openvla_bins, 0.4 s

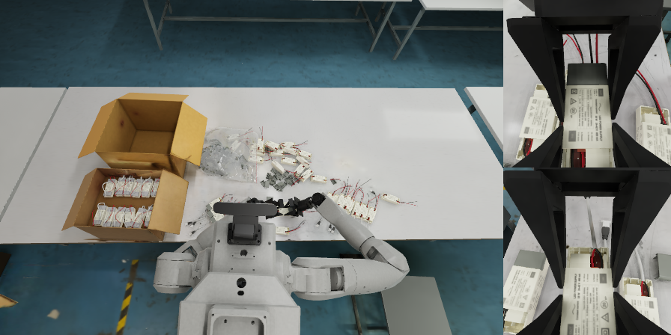R 192 250 1398, -80 37 47, -10 -86 50, 40. L 163 250 1393, 77 26 59, 8 87 -49, 39. Camera 1428, 2 -50 -87

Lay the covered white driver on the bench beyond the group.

128 128 128 128 128 128 0 128 128 128 128 128 128 154
